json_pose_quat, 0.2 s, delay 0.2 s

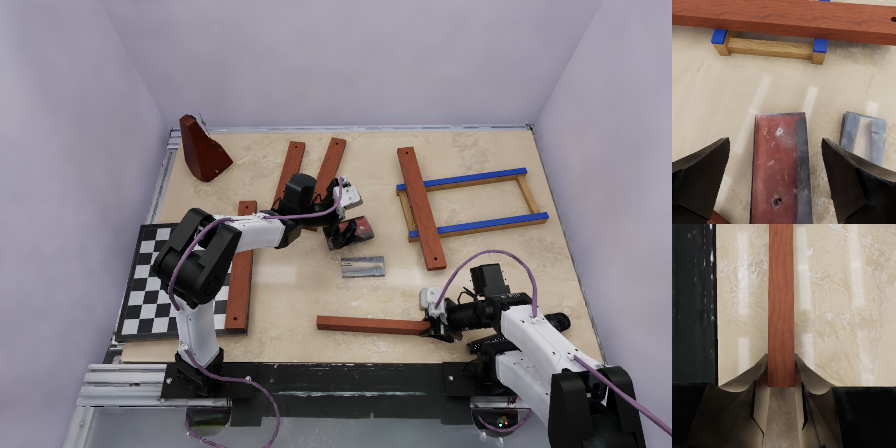R 109 -172 31, 5 83 -56, 100 -7 -2, 20. L 371 -19 79, 30 -86 -42, -95 -29 -7, 86. Camera -159 -1 963, 51 2 -86, 0 -100 -3
{"right": {"position": [0.109, -0.172, 0.031], "rotation": [0.326, -0.651, -0.597, -0.336], "gripper": 0.020}, "left": {"position": [0.371, -0.019, 0.079], "rotation": [0.296, 0.666, -0.516, 0.451], "gripper": 0.086}}

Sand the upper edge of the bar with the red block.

{"right": {"position": [0.122, -0.173, 0.032], "rotation": [0.306, -0.650, -0.601, -0.350], "gripper": 0.000}, "left": {"position": [0.371, -0.020, 0.080], "rotation": [0.297, 0.664, -0.516, 0.451], "gripper": 0.087}}
